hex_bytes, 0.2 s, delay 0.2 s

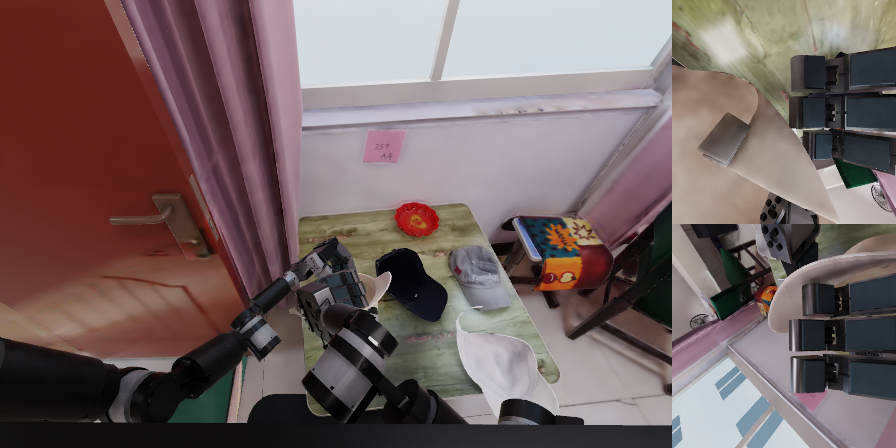R 72 630 322, 89 12 44, 46 -25 -85, 0, tips -114 -75 122, -87 -82 107, -57 -91 105, -34 -107 99. L 43 766 447, 63 54 -56, 20 59 78, 0, tips -112 74 124, -90 88 115, -56 91 104, -34 108 98. Base. Camera 1076, 0 75 66, 100 0 0

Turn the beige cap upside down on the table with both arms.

7A97E180E8517908DBFFF80080080080080080080080080080080080083682D78E76C8AB7D6FFF800800800800800800800800800800800800800800800
